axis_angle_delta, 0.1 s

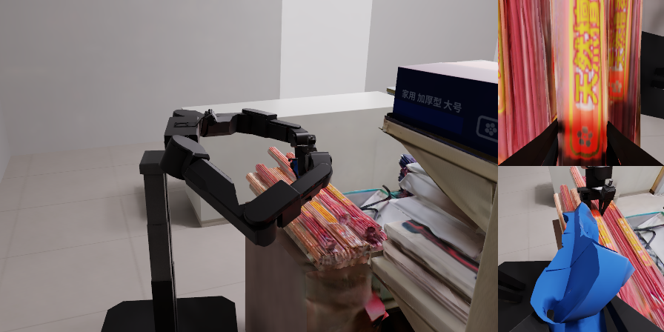R 543 -143 -52, 0 85 -52, 100 0 -1, 30. L 590 136 -193, 4 -31 -95, -98 -22 3, 41. Base. Camera 204 -1620 516, 8 94 -34, 100 -9 0

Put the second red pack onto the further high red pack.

right position: 0.0 0.0 0.0; gripper: 0.0
left position: 2.9 1.3 0.6; rotation: 0.83 -0.49 -0.27 0.4; gripper: 0.0
base: 0.0 0.0 0.0
